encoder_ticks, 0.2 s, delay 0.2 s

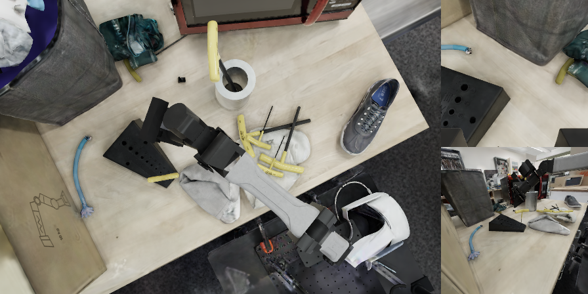R joints 23 129 126 -37 -14 -14, 532 263 95, 59 51 -62, 68 -74 4, 28. Camera 388 178 896, 4 -2 -100, -46 -89 0
2313,3517,3487,1624,1890,1892,28

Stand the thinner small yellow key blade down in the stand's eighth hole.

2300,3435,3455,1446,1899,1650,29
